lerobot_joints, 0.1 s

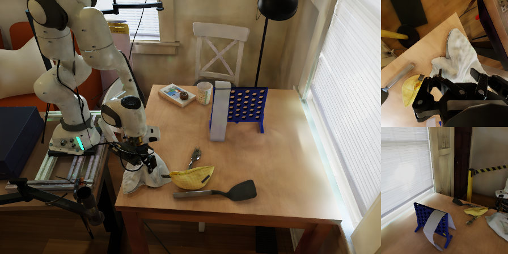R joints -25 6 -6 -167 5 174 -87, 282 -174 73, 1 0 -100, -79 61 -1, 86. Camera 457 -1002 1009, 2 76 -65, 100 -4 0
{"j1.pos": -25.0, "j2.pos": 6.0, "j3.pos": -5.5, "j4.pos": -167.2, "j5.pos": 5.1, "j6.pos": 174.4, "j7.pos": -87.2, "grip.pos": 97}

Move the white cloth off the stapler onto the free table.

{"j1.pos": -25.9, "j2.pos": 8.0, "j3.pos": -4.5, "j4.pos": -166.3, "j5.pos": 6.5, "j6.pos": 175.2, "j7.pos": -87.8, "grip.pos": 98}
